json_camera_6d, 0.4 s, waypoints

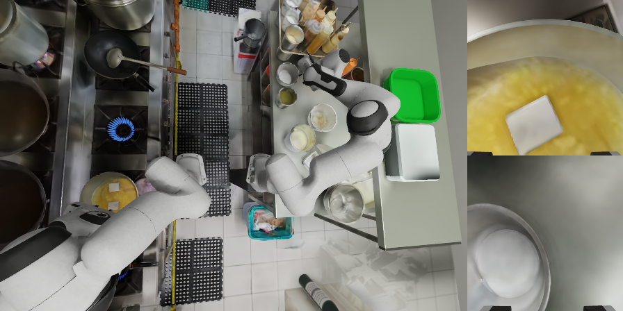R 426 -478 1033, -28 -7 96, 59 77 24, 40. L -663 274 847, -20 5 98, -91 -37 -16, 57. Camera 1045, 15 -9 -98
{"right": {"position": [0.426, -0.478, 1.033], "rotation": [0.752, -0.635, 0.175, 0.594, 0.769, 0.237], "gripper": 0.040}, "left": {"position": [-0.663, 0.274, 0.847], "rotation": [-0.357, 0.926, -0.120, -0.913, -0.374, -0.163], "gripper": 0.057}}

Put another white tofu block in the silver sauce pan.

{"right": {"position": [0.426, -0.478, 1.033], "rotation": [0.753, -0.635, 0.174, 0.594, 0.769, 0.237], "gripper": 0.040}, "left": {"position": [-0.672, 0.388, 0.838], "rotation": [-0.745, 0.650, -0.150, -0.633, -0.760, -0.148], "gripper": 0.058}}
